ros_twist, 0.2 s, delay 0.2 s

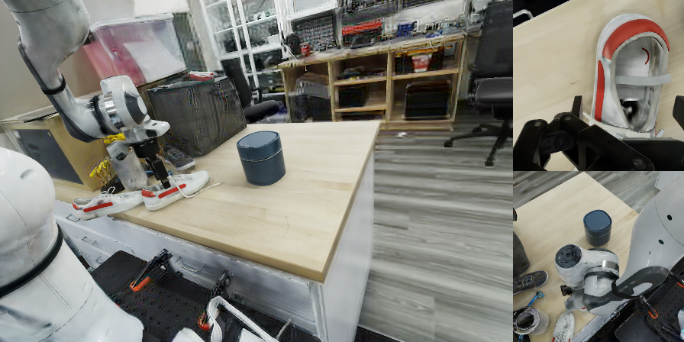R 416 281 66, -1 -1 -100, 42 91 -1, 87. Camera -21 -418 431, 72 52 -47, 48 -85 -21

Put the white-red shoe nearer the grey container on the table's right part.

twist: {linear: {x: 0.001, y: 0.000, z: -0.030}, angular: {x: 0.00, y: 0.00, z: 0.00}}
gripper: {position: 0.087}
